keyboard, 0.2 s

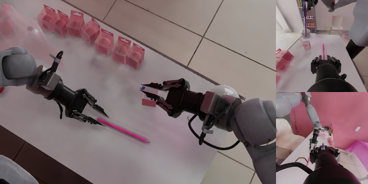R 14 883 300, -78 48 40, 33 -24 91, 13. L -101 1079 267, 71 62 -34, -43 0 -91, 28. Camera 1112, 0 95 31, 100 0 0

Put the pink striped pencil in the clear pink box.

R> d2 f24 w5 q1 x13 L> d2 f12 s1 x6
